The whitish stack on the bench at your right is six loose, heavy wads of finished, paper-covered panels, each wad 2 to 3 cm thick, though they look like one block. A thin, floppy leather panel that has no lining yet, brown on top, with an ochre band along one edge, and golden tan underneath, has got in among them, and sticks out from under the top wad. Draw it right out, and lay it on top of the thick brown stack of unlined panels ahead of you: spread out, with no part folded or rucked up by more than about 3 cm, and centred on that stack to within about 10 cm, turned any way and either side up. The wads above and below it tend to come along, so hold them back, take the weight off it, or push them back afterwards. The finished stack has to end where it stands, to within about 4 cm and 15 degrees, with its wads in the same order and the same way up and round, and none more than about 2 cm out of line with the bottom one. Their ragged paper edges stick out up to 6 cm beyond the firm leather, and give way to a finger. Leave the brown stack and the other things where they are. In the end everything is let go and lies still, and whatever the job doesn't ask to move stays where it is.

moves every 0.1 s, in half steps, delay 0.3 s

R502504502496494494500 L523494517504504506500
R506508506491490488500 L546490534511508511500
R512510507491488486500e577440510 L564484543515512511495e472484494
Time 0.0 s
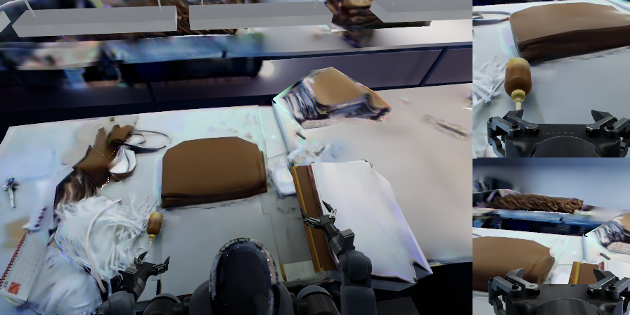C551 R583746388471525592595497531103e605759235 L418792345515559579598499483104e443754203

R510510507491488488500e581428508 L562484541513512511494e456480492
R514516505489488487500 L562488535511512511493
R512514507489488487500 L562486539513512511500
R512512507491490486500e561432519 L562484541513512511495e461502512
R512512507491488486500e561422517 L560484541513512513500e453502517
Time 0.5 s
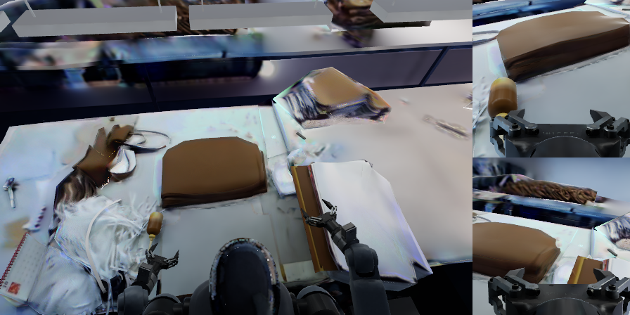C551 R584748389464535586590490542103e618749238 L431789354515553583596512475098e438753203

R512516505489488485500 L562486539513512513495
R514512505489488487500 L562484539513512511500
R512512505489488487500e541436526 L562484541513512511495
R514512507491490486500e542430528 L560484541515510511500
R512512507491488484500 L560486541513510511495
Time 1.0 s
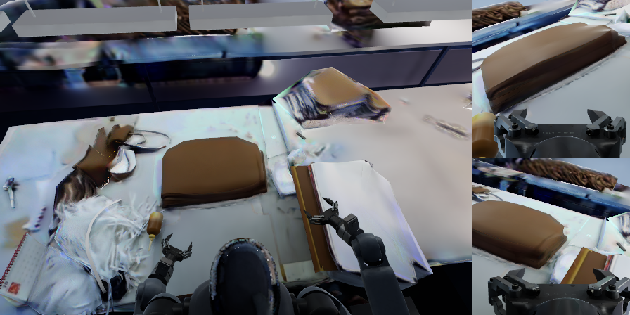C551 R586751390459547579583484553103e631734244 L446786364518546587591526467092e431756208

R510512505489488487500 L560488539513512511500e478530543
R512510507489488487500 L558488541513512511495
R512512507491488486500e524448533 L558490539511510513500
R515510509491490486500e522446533 L558490539513510513495
R510512505489488487500 L560488537513512511500
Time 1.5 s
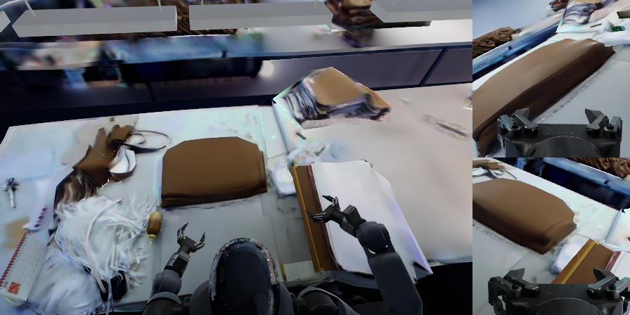C551 R588754391457558569574479563103e639721251 L461782375522537590583541463086e427764218

R512512507489488487500 L560494535513512511494
R512510507491488486500 L560492535513510513500e514532545
R512510507491488486500 L562496533511512513495e518532545
R510510507491488488500 L564494533513512511500
R511508509491488488500 L560496531513512513495
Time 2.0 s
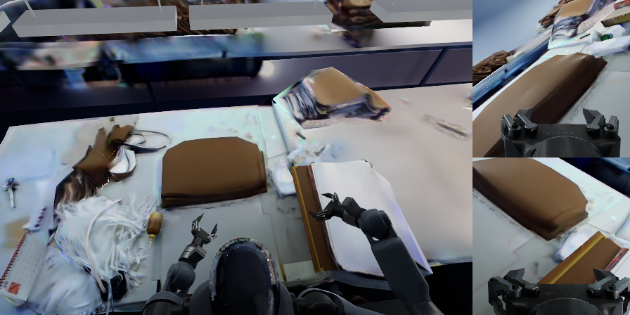C551 R590756393458569559564476573103e643711261 L476779384526530592574555461079e425772231

R512508507491490486500 L564498527511512513500
R513508509491488486500 L564496527513510513495
R510510507489488487500 L565498525513510511500
R511510509489488487500 L565502523513512513500
R510508507491488488500 L565502523513512513500
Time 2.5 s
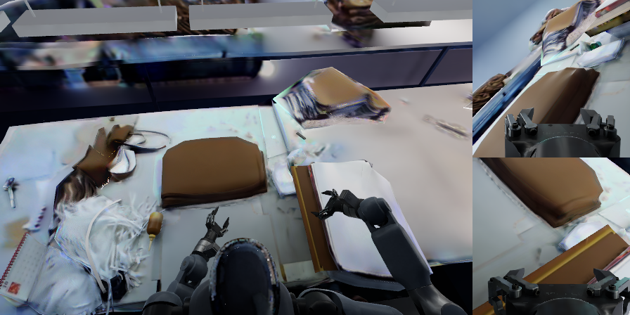C551 R593759394461578549552475582103e645705270 L492777391533523592562568461073e427778243

R512508507491488488500 L565502521513512513500
R512510507491490486500 L567502518513512513500
R511508509491488486500 L567504516513512513500
R508510508489488487500 L569506514513512515500
R510510507489488487500 L569508512515512515495
